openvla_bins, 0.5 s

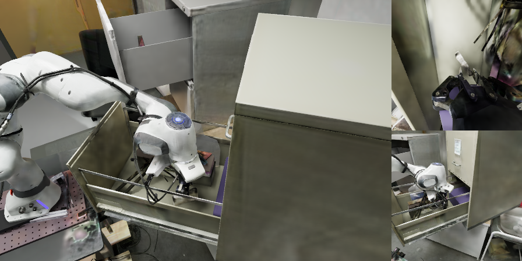R -28 213 917, 6 70 71, 31 -69 66, 38. Camera 1022, -1 -70 -71

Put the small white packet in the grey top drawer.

127 141 138 122 95 89 129
